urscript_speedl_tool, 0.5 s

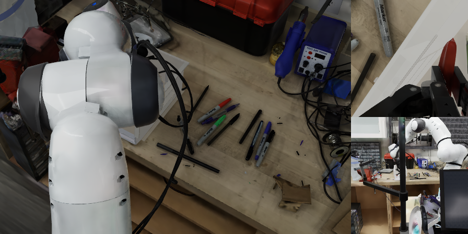R -71 1013 839, 34 93 -13, -94 34 -5, 14. Camera 1072, 0 79 62, 100 0 0

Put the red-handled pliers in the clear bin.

speedl(in_tool([0.002, 0.006, 0.010, 0.02, -0.06, 0.02]), a=5)
rq_move(255)
